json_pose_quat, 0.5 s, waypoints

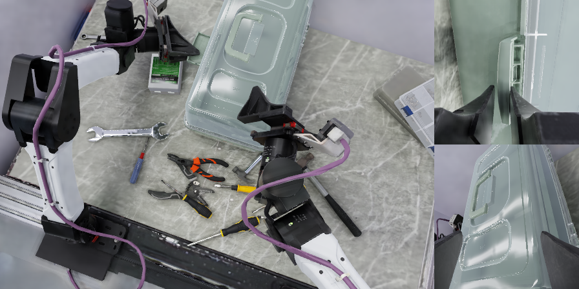R 381 -30 246, 99 9 -10, 1 -75 -66, 89. L 517 197 91, 48 -85 -21, 1 -24 97, 17. Camera 160 16 763, 20 6 -98, 33 -95 1
{"right": {"position": [0.381, -0.030, 0.246], "rotation": [0.267, -0.704, 0.227, -0.617], "gripper": 0.089}, "left": {"position": [0.517, 0.197, 0.091], "rotation": [0.598, 0.761, 0.157, 0.195], "gripper": 0.017}}

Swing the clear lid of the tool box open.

{"right": {"position": [0.372, 0.085, 0.274], "rotation": [0.011, -0.724, -0.013, -0.690]}, "left": {"rotation": [0.599, 0.761, 0.156, 0.194], "gripper": 0.000}}
